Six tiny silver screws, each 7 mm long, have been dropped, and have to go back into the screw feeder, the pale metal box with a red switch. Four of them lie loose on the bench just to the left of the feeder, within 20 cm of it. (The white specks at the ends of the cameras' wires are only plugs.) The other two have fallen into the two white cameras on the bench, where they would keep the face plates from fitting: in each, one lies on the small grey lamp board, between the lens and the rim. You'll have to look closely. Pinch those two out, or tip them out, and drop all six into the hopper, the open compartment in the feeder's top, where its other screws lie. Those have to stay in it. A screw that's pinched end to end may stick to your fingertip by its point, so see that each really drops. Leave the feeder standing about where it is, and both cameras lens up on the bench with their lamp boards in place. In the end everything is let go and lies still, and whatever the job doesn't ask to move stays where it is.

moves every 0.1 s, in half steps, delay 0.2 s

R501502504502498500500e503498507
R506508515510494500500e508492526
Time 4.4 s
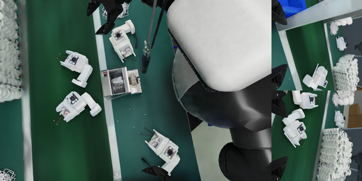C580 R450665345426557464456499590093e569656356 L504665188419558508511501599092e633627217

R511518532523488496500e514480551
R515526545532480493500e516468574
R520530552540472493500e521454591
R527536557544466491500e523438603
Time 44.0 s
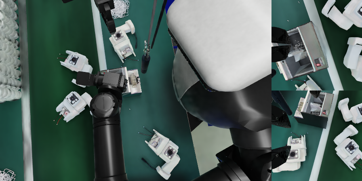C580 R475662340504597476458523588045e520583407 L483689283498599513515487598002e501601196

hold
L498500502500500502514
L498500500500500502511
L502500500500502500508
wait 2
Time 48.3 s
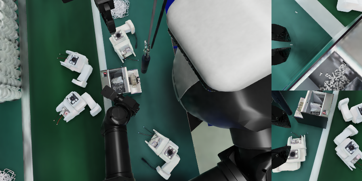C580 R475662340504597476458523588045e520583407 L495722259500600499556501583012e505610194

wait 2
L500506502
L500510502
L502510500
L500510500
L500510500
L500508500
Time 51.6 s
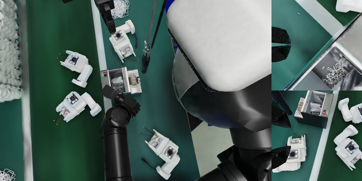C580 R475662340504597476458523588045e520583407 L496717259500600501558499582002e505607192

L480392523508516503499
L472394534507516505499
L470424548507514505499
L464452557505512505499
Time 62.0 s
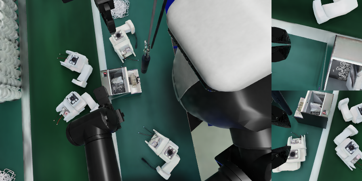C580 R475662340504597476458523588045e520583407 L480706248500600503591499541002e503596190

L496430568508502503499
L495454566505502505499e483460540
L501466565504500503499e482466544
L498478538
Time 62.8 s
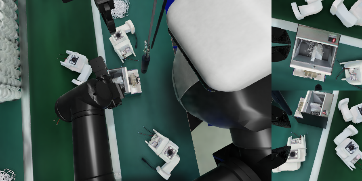C580 R475662340504597476458523588045e520583407 L481684274497599511592498540002e497584203

L501504529
L501510518
L498516510e499524504
L499518504e500528500
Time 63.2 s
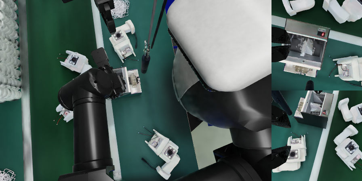C580 R475662340504597476458523588045e520583407 L481685282497599513592497540002e496585208

L501512506
L499508504
L499508504
L499510504
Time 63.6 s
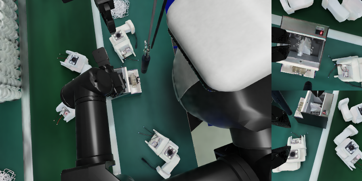C580 R475662340504597476458523588045e520583407 L481688283497599513591497540002e495589210

L499510504
L500508502502500500499e503518496
L500504500e503516494
hold
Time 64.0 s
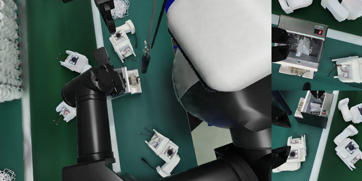C580 R475662340504597476458523588045e520583407 L481689284497599513592497540002e495590211

hold
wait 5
L500500500500500500514
L500500500500500500511
L500500500500500500508
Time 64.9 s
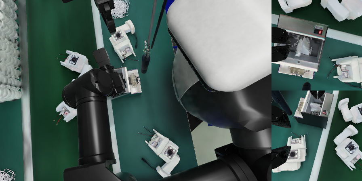C580 R475662340504597476458523588045e520583407 L481690284497599514592497540003e496592210

hold
hold
hold
hold
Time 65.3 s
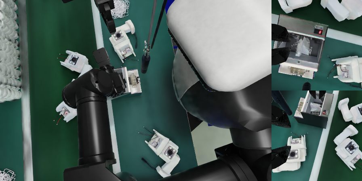C580 R475662340504597476458523588045e520583407 L481690284497599514592497540011e496592210

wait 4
L500482498
L500464498
L504444478502500500534
L509434459504500501534
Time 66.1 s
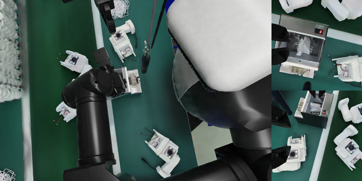C580 R475662340504597476458523588045e520583407 L482688284497599514592497540011e496591208

L508450451504500503525
L509470459504500503509
L512484467
L509486473
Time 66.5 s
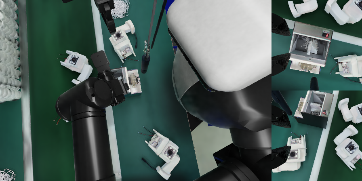C580 R475662340504597476458523588045e520583407 L483678277497599516592497540043e498585201

L508488479
L505490483
L504492489e506482487
L504492490e506480489
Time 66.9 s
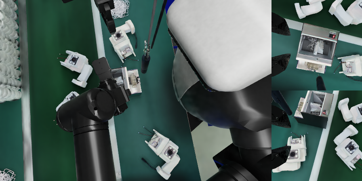C580 R475662340504597476458523588045e520583407 L485675271496599516592497540045e501584194

L502494490
L502496490
L504496490
L504496490
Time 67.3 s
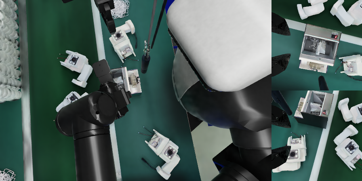C580 R475662340504597476458523588045e520583407 L486674269497599516592497540045e502581192

L503496494
hold
hold
hold
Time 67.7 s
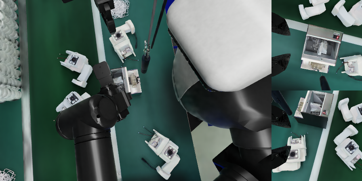C580 R475662340504597476458523588045e520583407 L486674267496599516592497540045e503581190

hold
hold
hold
hold
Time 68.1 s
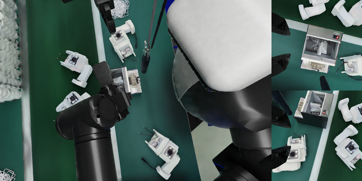C580 R475662340504597476458523588045e520583407 L486673267496599516592497540045e503581190

hold
hold
hold
hold
